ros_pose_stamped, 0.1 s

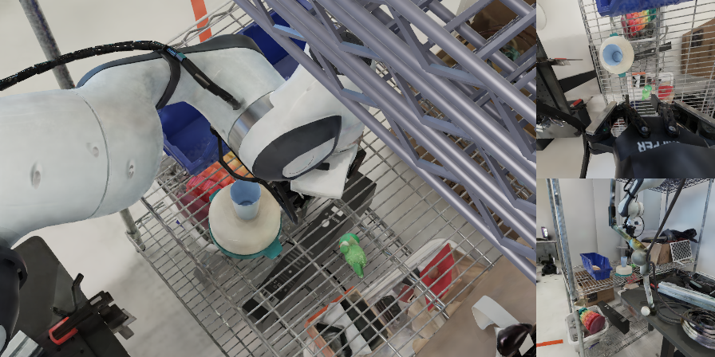R 683 33 187, -4 -2 -100, 100 -7 -4, 52. Camera 357 -274 1140, 28 35 -89, 79 -61 0
pose: {position: {x: 0.6832, y: 0.0331, z: 0.1866}, orientation: {x: -0.731, y: -0.682, z: 0.022, w: 0.008}}
gripper: {position: 0.0525}

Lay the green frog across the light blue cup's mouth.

pose: {position: {x: 0.7090, y: 0.0017, z: 0.1665}, orientation: {x: -0.768, y: -0.640, z: 0.005, w: 0.000}}
gripper: {position: 0.0524}
